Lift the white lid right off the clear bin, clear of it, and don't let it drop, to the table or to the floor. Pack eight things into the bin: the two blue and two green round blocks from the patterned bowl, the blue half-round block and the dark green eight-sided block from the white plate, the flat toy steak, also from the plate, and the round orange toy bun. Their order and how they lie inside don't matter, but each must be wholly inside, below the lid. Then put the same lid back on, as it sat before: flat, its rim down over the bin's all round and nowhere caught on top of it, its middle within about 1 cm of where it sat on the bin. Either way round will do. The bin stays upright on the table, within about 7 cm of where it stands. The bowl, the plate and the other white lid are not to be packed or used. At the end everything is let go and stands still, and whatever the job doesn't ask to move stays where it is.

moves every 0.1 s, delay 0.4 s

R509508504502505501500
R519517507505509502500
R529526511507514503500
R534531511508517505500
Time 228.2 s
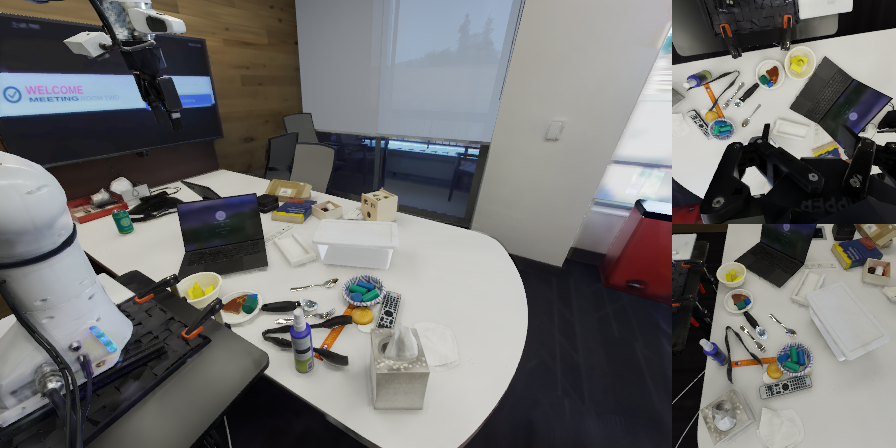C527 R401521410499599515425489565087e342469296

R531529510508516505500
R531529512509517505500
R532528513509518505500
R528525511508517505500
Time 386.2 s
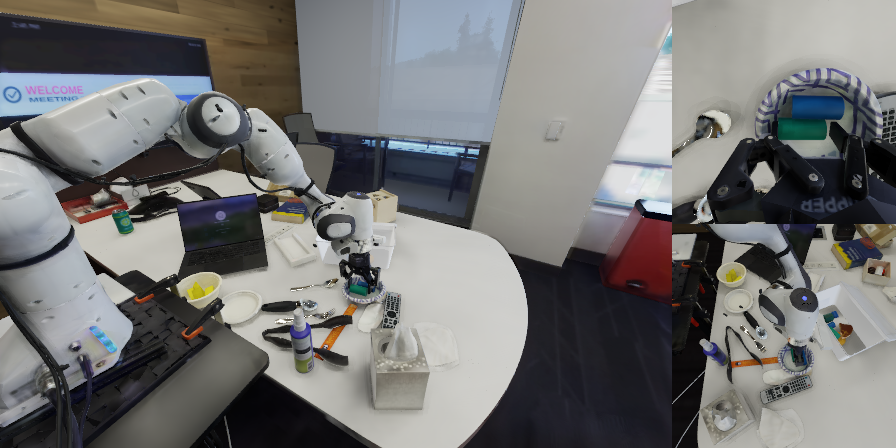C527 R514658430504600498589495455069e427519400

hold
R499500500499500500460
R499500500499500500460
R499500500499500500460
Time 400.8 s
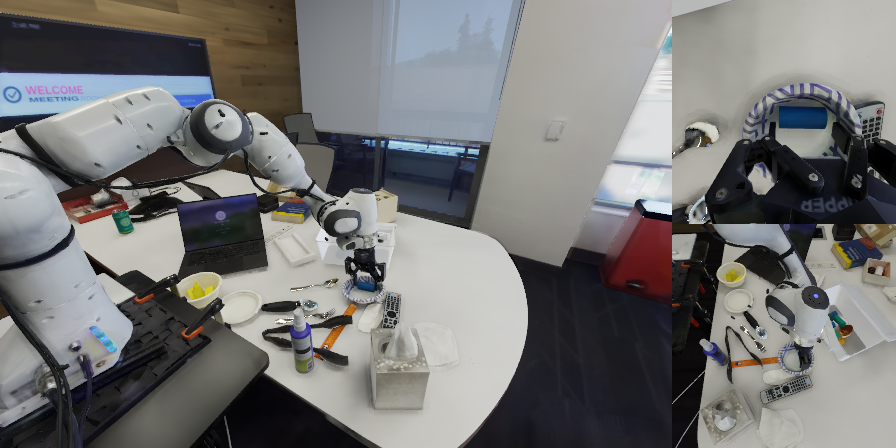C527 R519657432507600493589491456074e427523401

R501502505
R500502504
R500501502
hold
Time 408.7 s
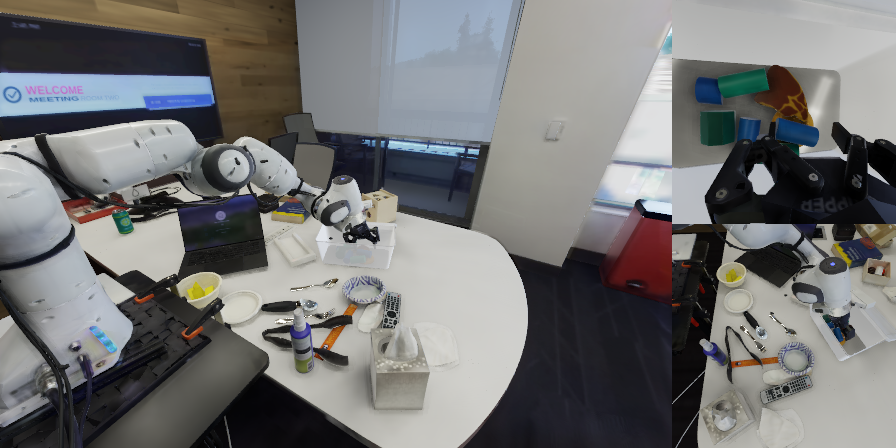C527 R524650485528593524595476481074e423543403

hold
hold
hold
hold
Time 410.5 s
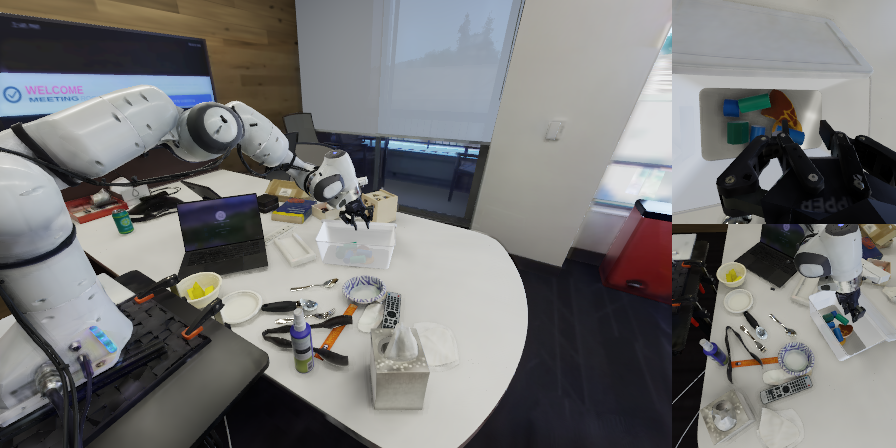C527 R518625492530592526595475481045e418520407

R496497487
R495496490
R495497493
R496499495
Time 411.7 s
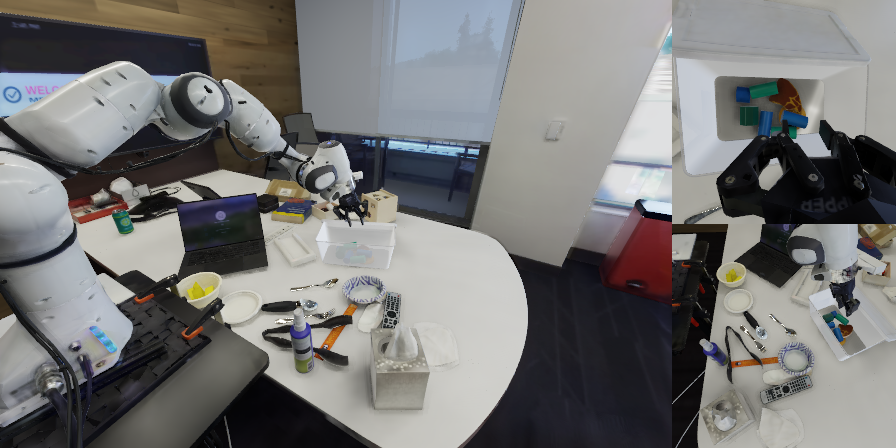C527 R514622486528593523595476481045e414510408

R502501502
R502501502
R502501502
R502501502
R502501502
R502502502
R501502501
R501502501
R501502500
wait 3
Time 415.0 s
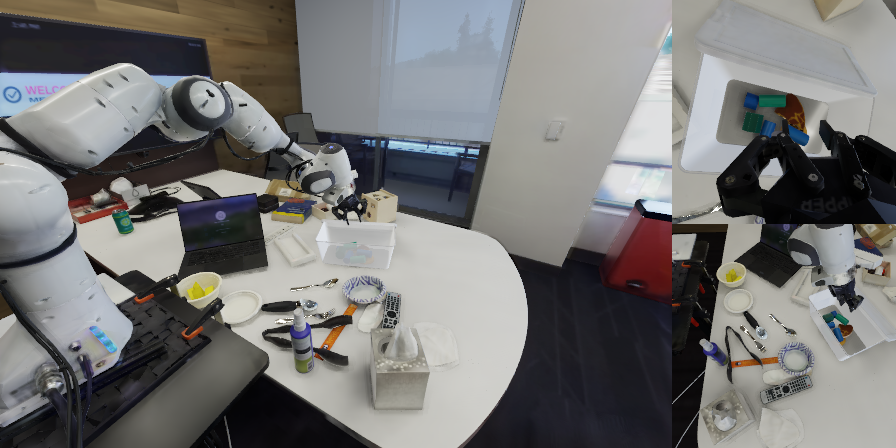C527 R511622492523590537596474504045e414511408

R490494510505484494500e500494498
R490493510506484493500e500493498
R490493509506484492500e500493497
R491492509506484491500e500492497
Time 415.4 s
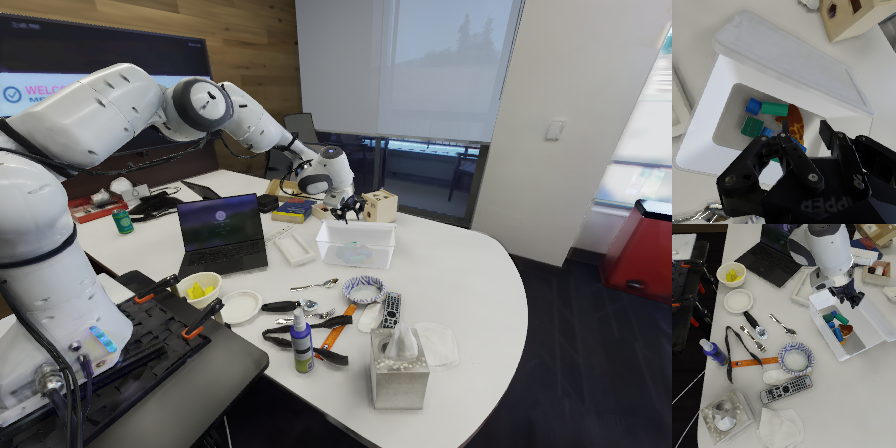C527 R510622495521587544594469516045e414511408

R491492508505485491500e500492497
R490491508505485490500e500491497
R490491507505485489500e500491497
R490491506504486489500e500490497
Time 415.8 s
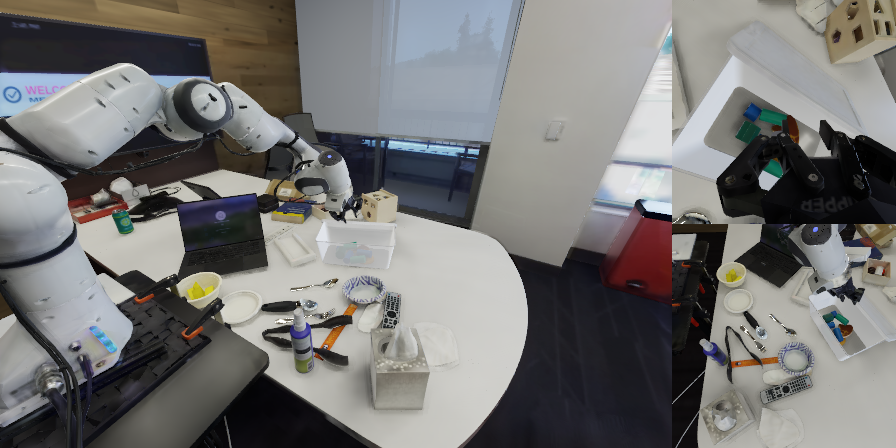C527 R508621498520583552588461528045e414511409

R490492505504486488500e500490497
R490492504503487488500e500489497
R489492504503488488500e500489496
R489493503503488487500e500489496
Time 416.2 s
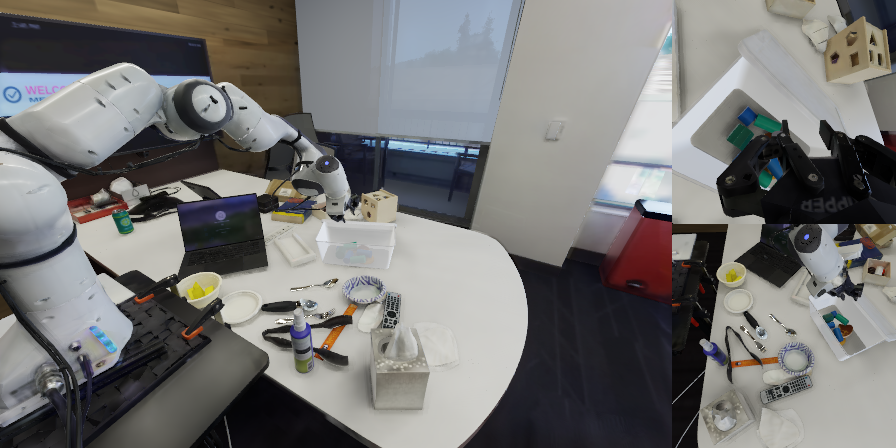C527 R505621501521578560576449540045e414511409

R489493502502489487500e500489496
R489493501501489487500e500488496
R489493500501490487500e500488496
R488494500500490487500e499488497
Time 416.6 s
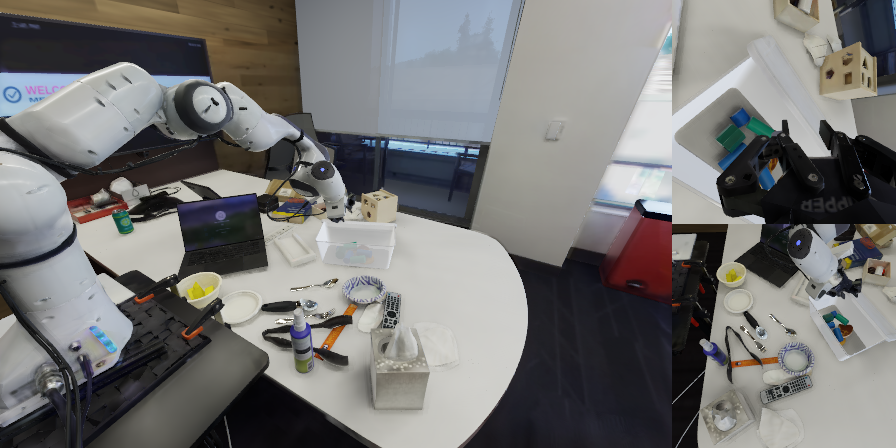C527 R503620503522573565564439546045e413511409

R488494499500491487500e499488497
R487495498499492488500e499488497
R487495497499492488500e499487496
R487495497498493488500e499487496
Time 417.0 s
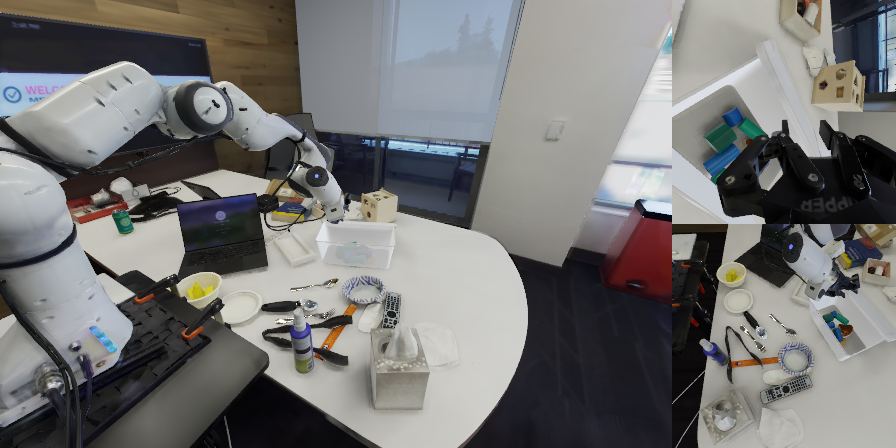C527 R501620505525568569550430551045e413511409

R487496496498493489500e500487496
R487496496497494490500e500487496
R487496495497494490500e500487496
R487496495497495491500e499486496
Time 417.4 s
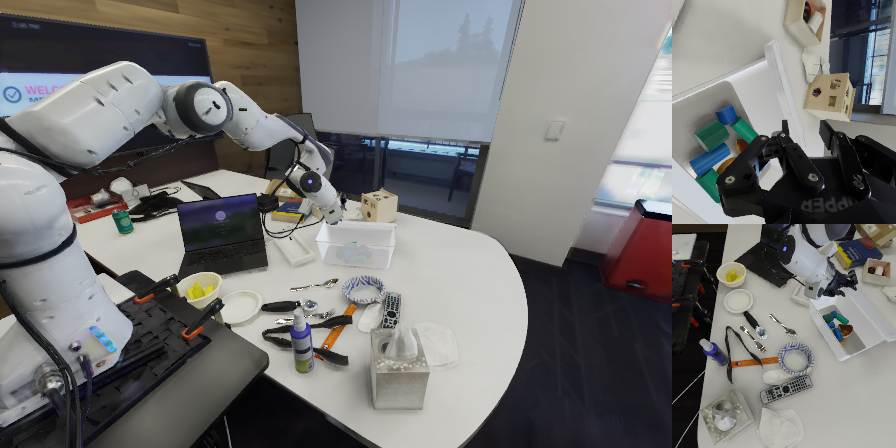C527 R499621506528564572536424554045e413510409

R487496494496495491500e499486496
R487496494496495492500e499486496
R487496494496496493500e500486496
R488496493497496494500e500486496
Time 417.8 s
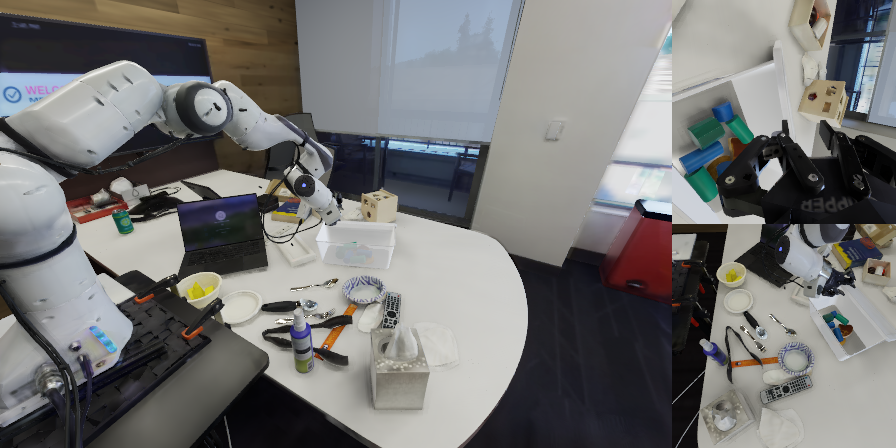C527 R497621507530562573526421556045e413510409

R489496493497497495500e500486495
R490496492497497496500e500487495
R490496492497497497500e500487496
R491496492497498498500e500487496
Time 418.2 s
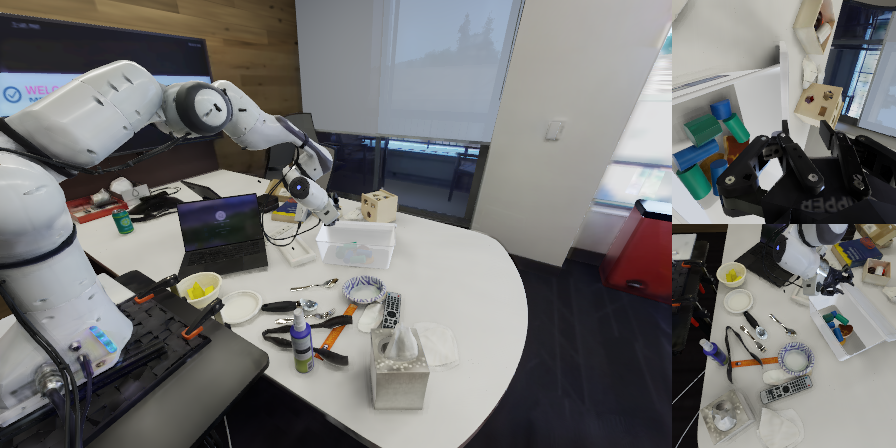C527 R495621508532560573517421558045e413510409

R491495491497499498500e500487496
R492495491e500487496
R492495491
R493495491
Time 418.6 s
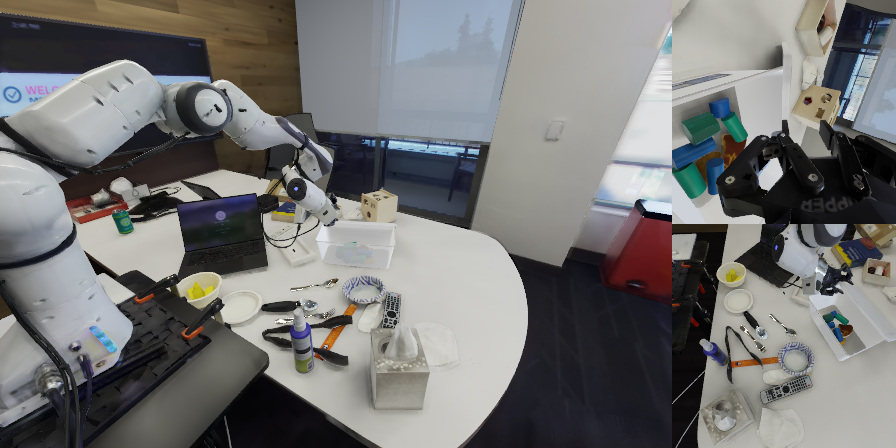C527 R494622508533560573512421560045e413510409

R493496491
R494496492
R496497494
R497498496
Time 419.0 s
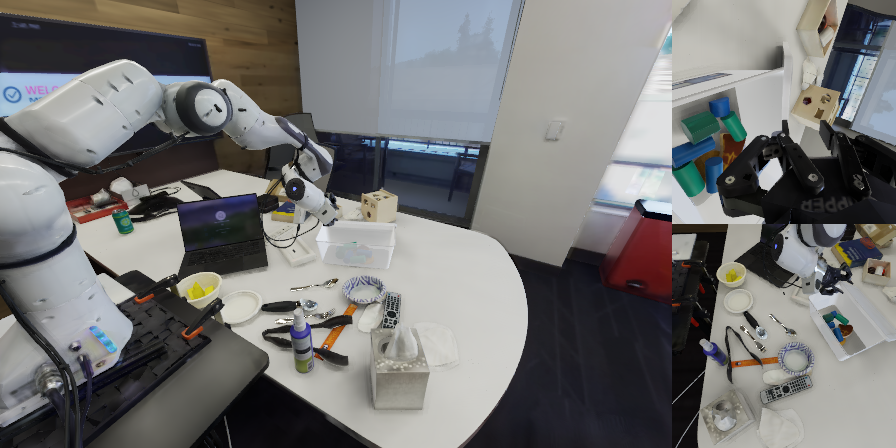C527 R493621508534560573510421560045e413509409

R499500498
hold
R501502501
R501502502
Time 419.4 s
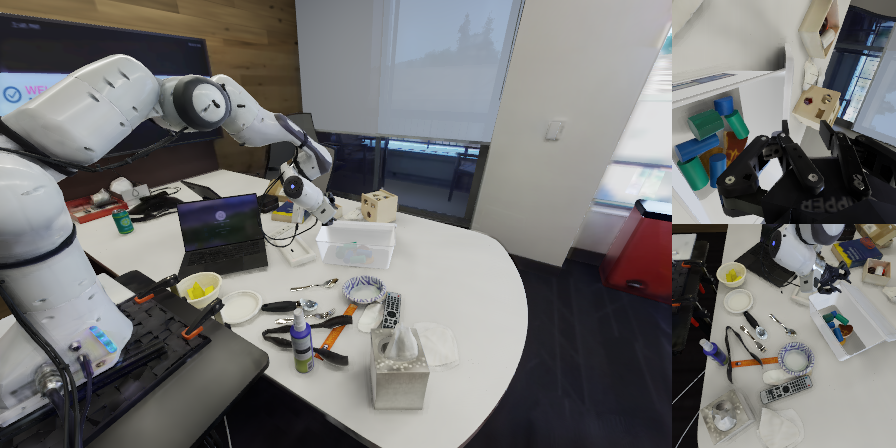C527 R492620506534561572510422562045e413507408

R501501502
R501501502
R501501502
R501501502
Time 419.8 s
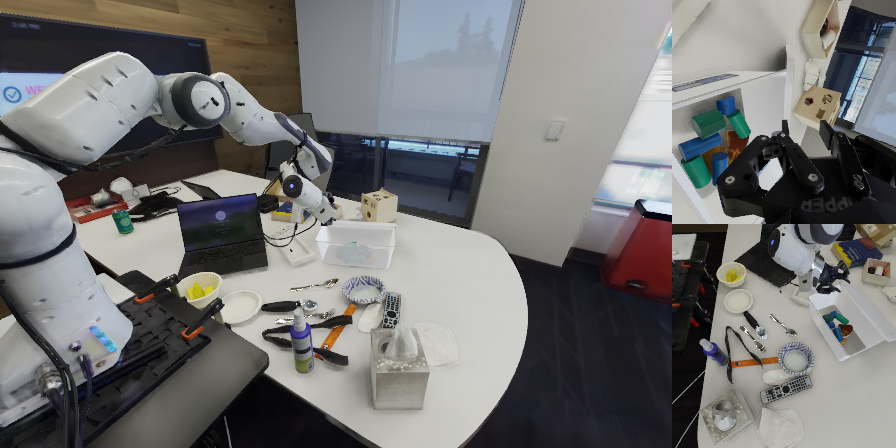C527 R492620506534561572510422562045e413506408

R501501502
R501501502
R501501502
R501501502
R501501502
R501501502
R501501502
R501502502
R501502501
R501502501
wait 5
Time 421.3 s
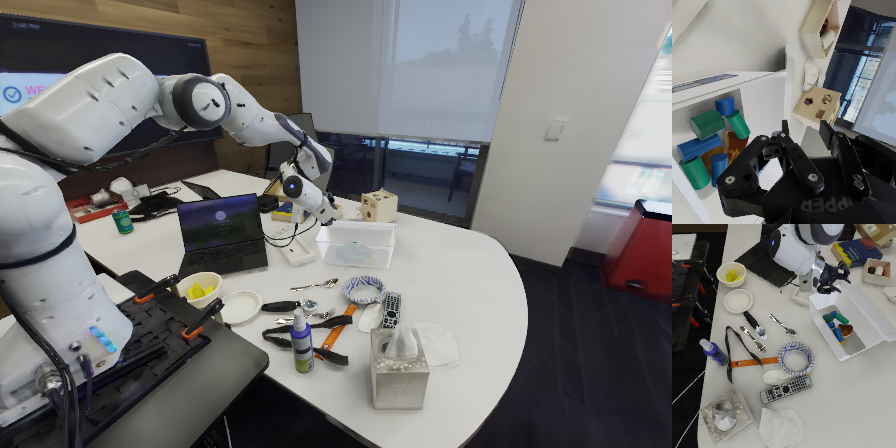C527 R492620506534561572510422562045e413507408

R502508503
R503516507
R505524510
R506528512
R505524511
R506519512
R506514512
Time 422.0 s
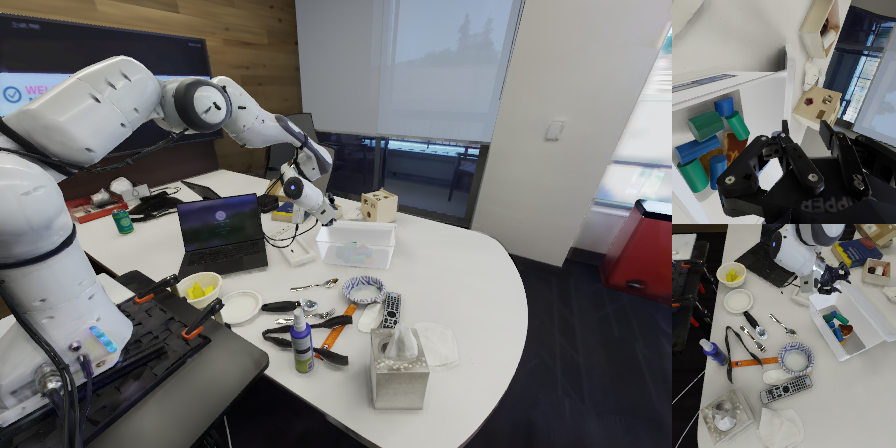C527 R492623507534561572510422561045e413510408

R506511511
R505507508
R504507507
R504507507
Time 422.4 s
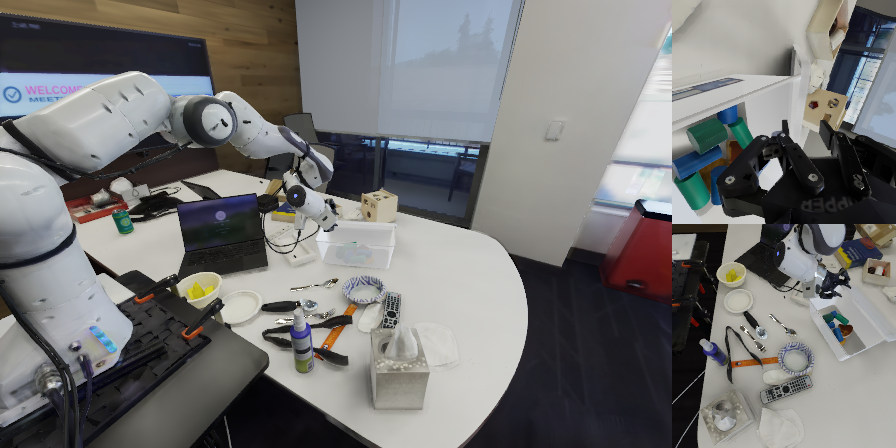C527 R494629510533560573509421561045e414517410

R504507507
R504508508
R504507507
R503505504
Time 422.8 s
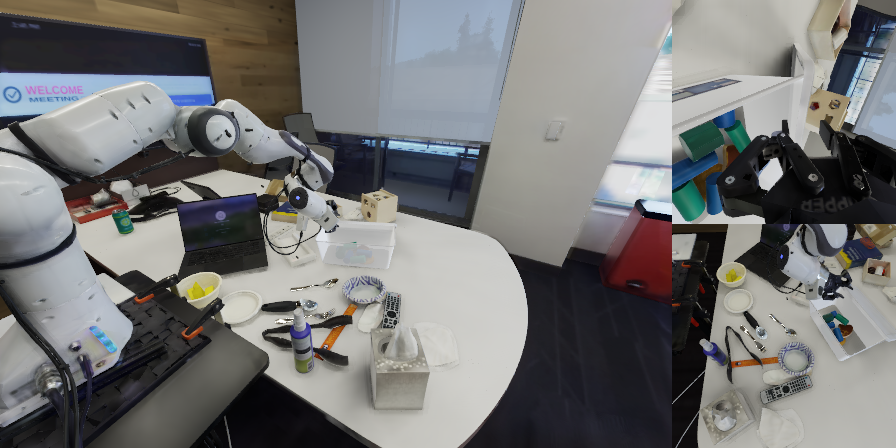C527 R495631512534560573509421561045e414522410

R502503502
R502502501
hold
hold
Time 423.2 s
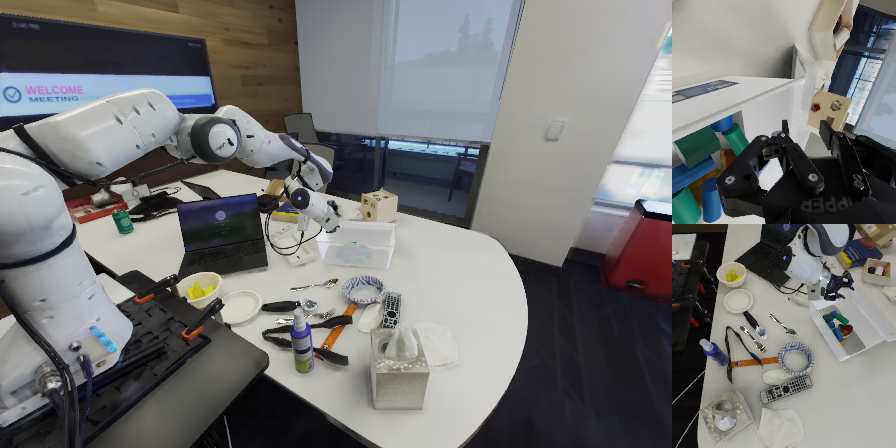C527 R495633514533560573509421561045e414526411

hold
hold
hold
hold
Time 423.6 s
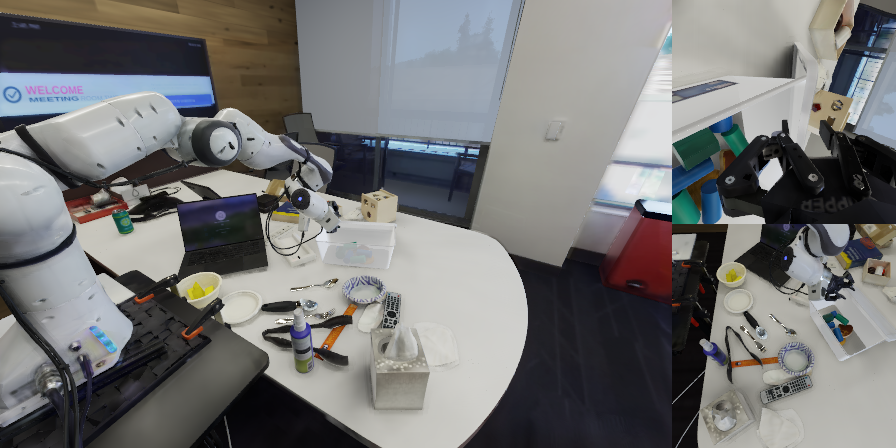C527 R496633515534560572509422561045e414527411

hold
hold
hold
hold
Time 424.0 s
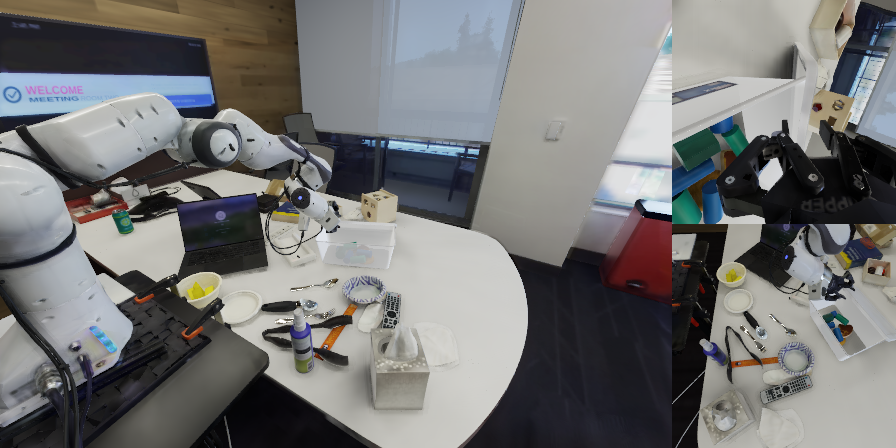C527 R496633515534561572510422562045e414528411

hold
R499499500500499500460
R499499500500499500460
R499499500500500500460
R499500500500500501467
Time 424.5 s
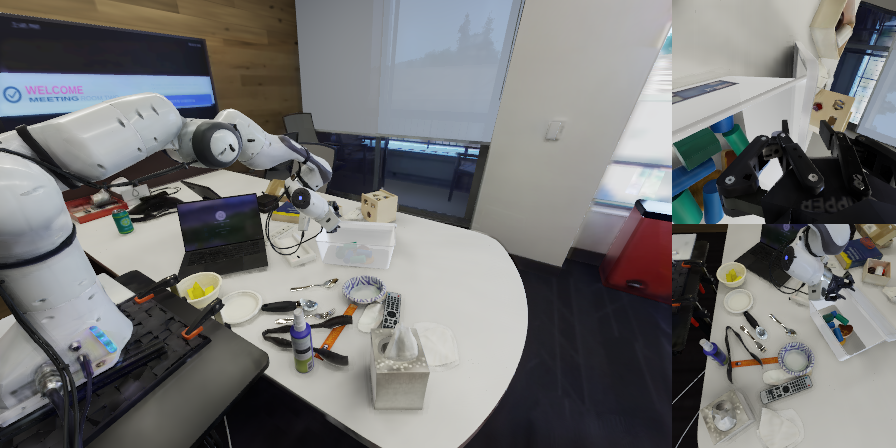C527 R496633515534561572510422562045e414528411

R499500500500500501476
R500500499500500501485
R500500499500500500488
R500500499500500500489
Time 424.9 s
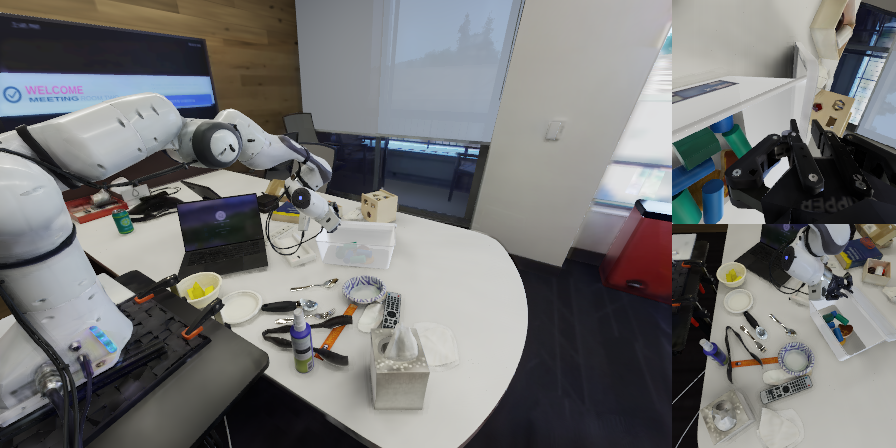C527 R496633515533561572510422562015e414528411

R500500499500500500489
hold
hold
hold
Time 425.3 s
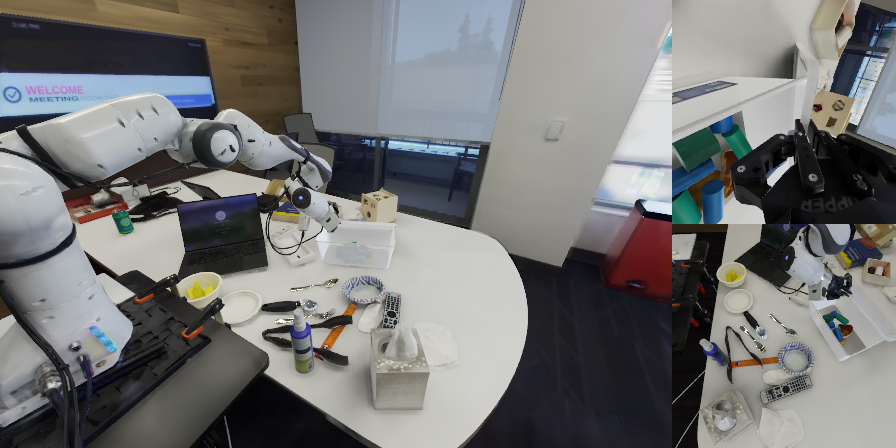C527 R496633515533561572510422562011e415527411

hold
R499487498
R499474497
R498462490505500499490
R496452483511500498490
R494451470517499497490
R494453457520499495490
R492464445520499495490
R489472439519500494490
R487478444516500495490
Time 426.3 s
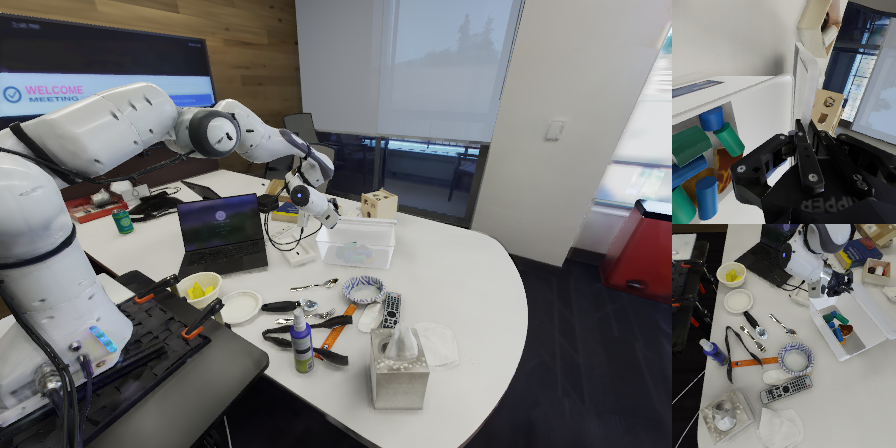C527 R496625514534554577511417554010e416518409

R486484446515500495490
R486487449515501494490
R489489451514501494490e515482475
R493490461510502495490e515486478
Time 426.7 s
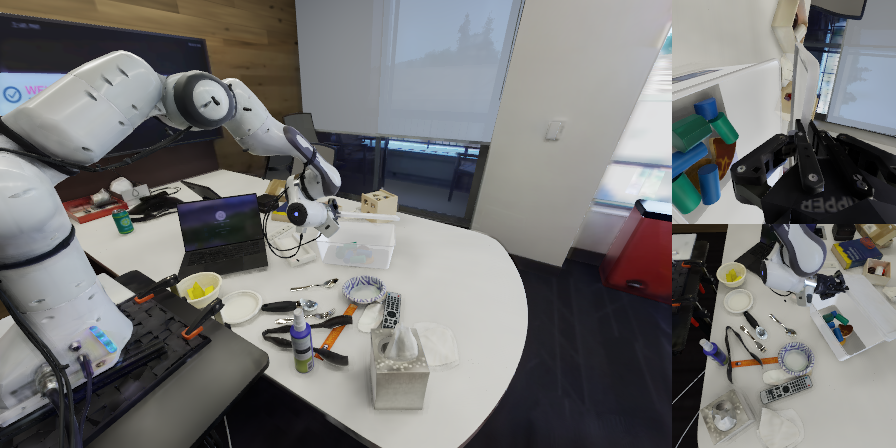C527 R495620500534537586509407537010e419504402

R496490467509502495490
R497488474508501495490
R496488478507500495490
R495490481506499495490
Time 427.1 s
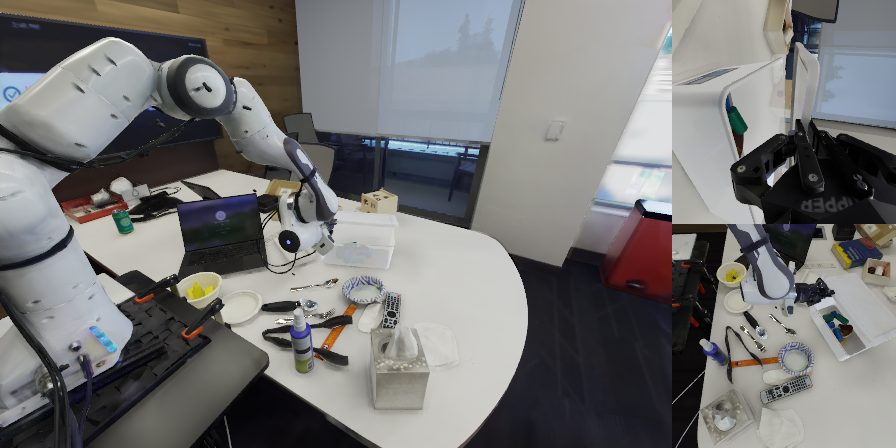C527 R492620488534526590507403525010e422500397

R496490484505499495490e511496484
R497491487504499495490e512497484
R499491488504500496490
R501492489504500496490
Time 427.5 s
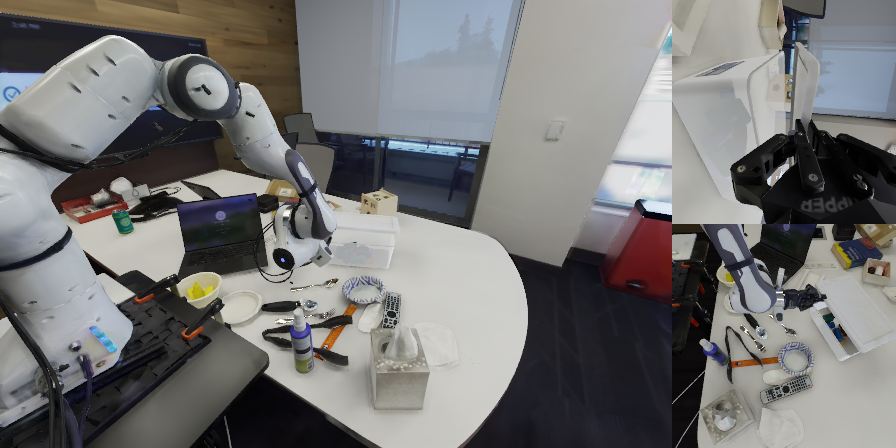C527 R491621479537518591506402517010e427500393

R500493489504500496490
R499494490504499496490
R499495493503499496490
R500496496502499496490
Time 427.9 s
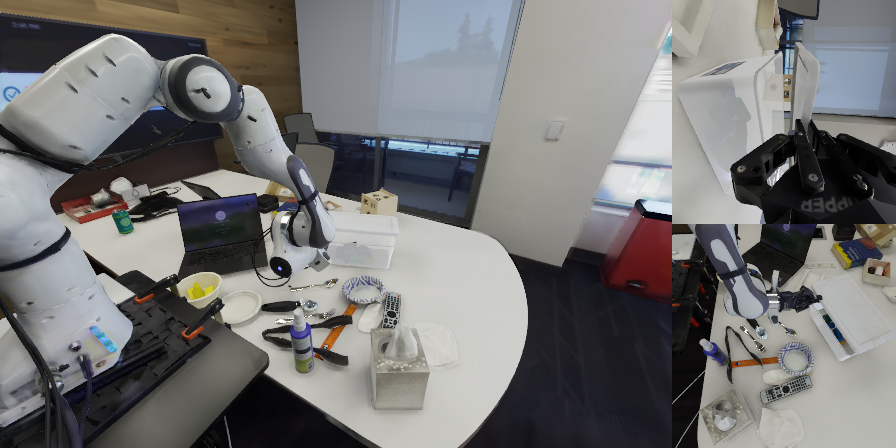C527 R490621476537515592506401514010e429500390

R502496498501499496490e506501493
R502496499501499496490e505501494
R503496499501500496490
R503496499501500496490
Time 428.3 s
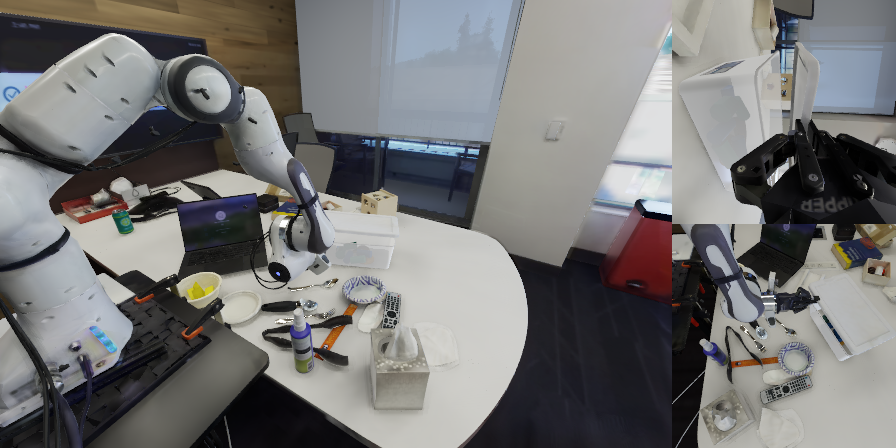C527 R489620473537513592506401511010e430500388

R502497499501500496490
hold
hold
hold
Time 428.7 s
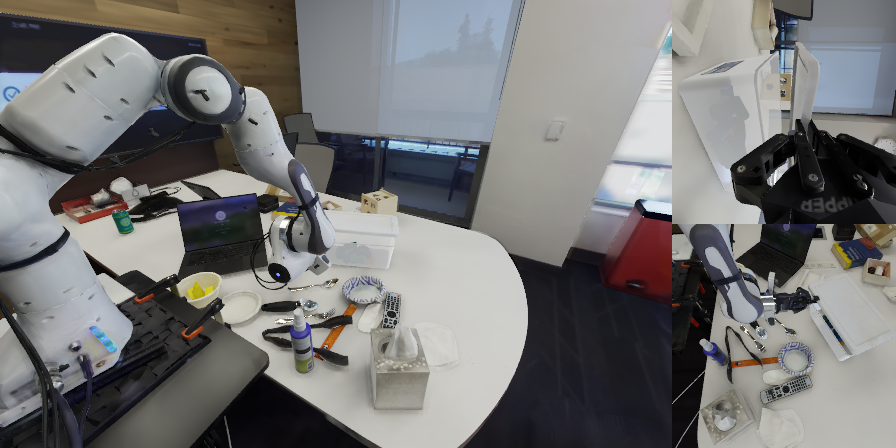C527 R489620473537512592504401511010e431500388

hold
hold
hold
hold
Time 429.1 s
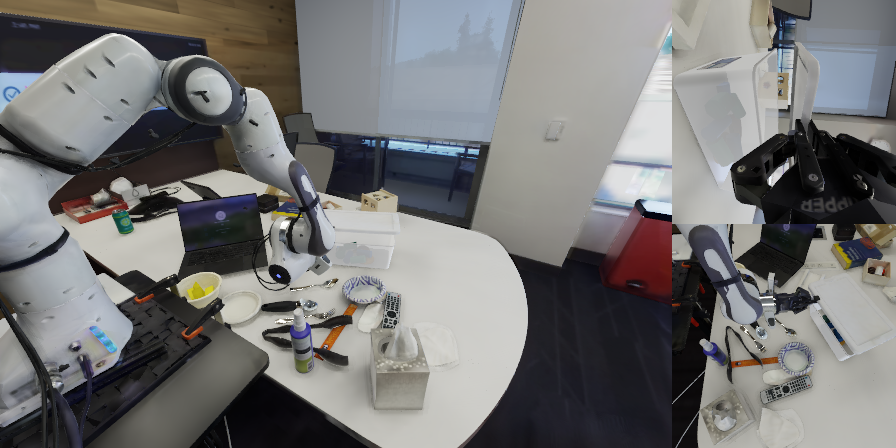C527 R489619473537510592501401510010e431500387

R500509498
R500519496500499501490
R500524495
R502527496
R504525498
R504522500
R504517502e508517498
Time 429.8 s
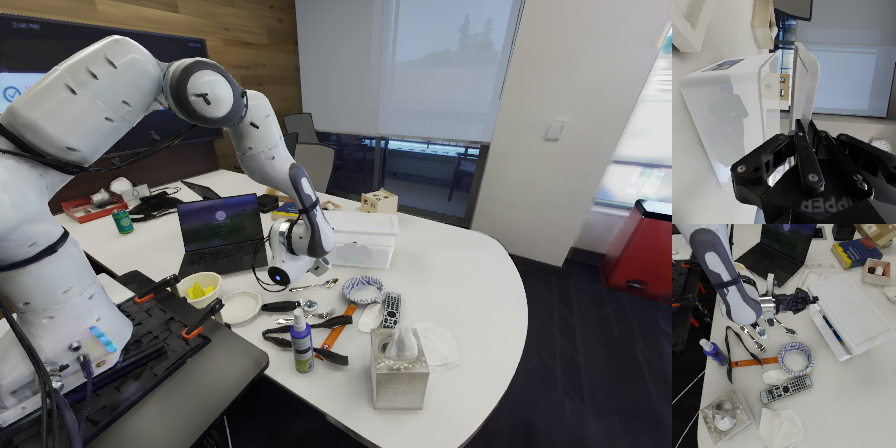C527 R488622472536510593502401510010e432502387

R504514502e507515497
R505512502
R505512501
R504513501
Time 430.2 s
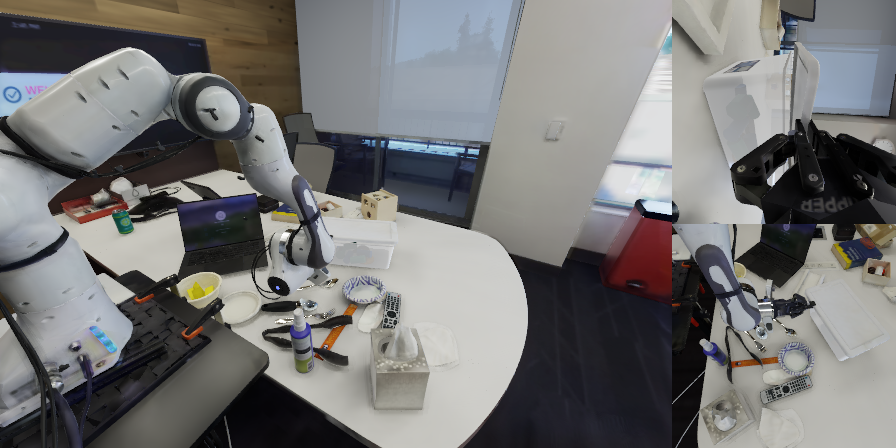C527 R488629471536511593503401510010e434507387

R503515502
R502515502
R502513501
R502511501
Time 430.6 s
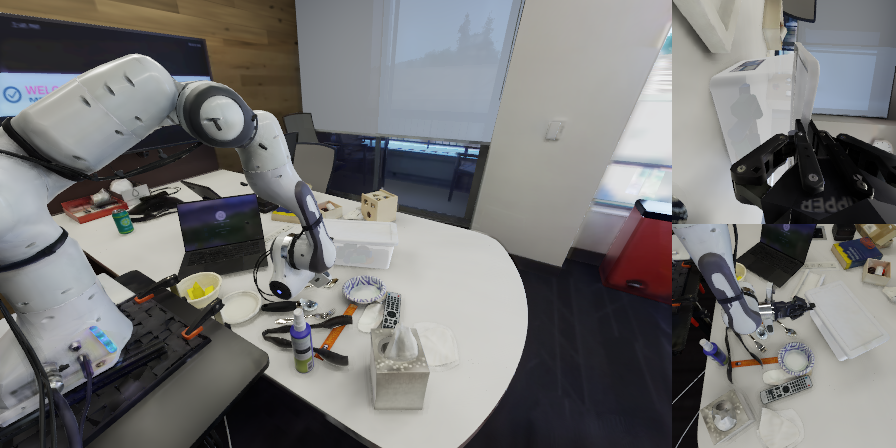C527 R489630471536509593501400510010e436510387

R502510500
R502510500
R501510500
R501509499
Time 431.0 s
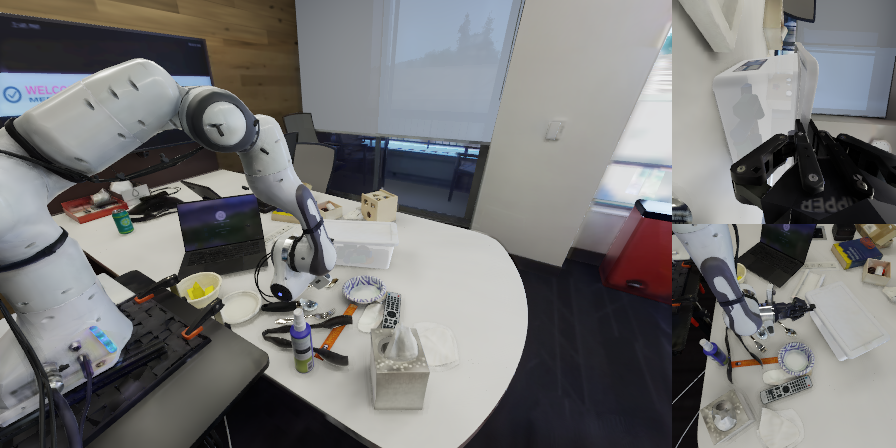C527 R489632471536508593501400509011e436512387

R500508499
R500506499
R500503499
hold
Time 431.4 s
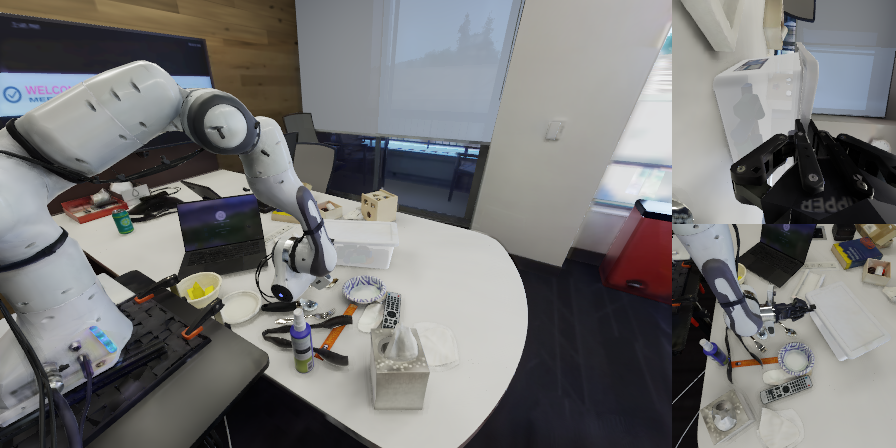C527 R489633471536508593501400508011e436513387

hold
hold
hold
hold
